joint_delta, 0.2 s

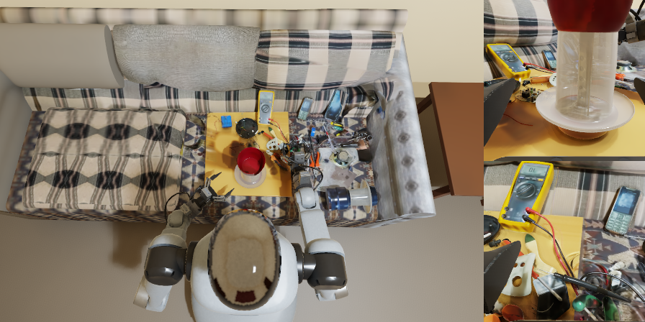R joints -75 75 23 90 11 0 -1, 541 -221 74, 96 12 -27, 14 -99 3, 98. L joints 84 -71 -23 -80 -24 -41 50, 351 90 78, 64 -76 10, -76 -65 1, 98. Camera 16 -3 1389, 31 2 -95, 3 -100 -1

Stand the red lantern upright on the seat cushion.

L487497505520494487521500
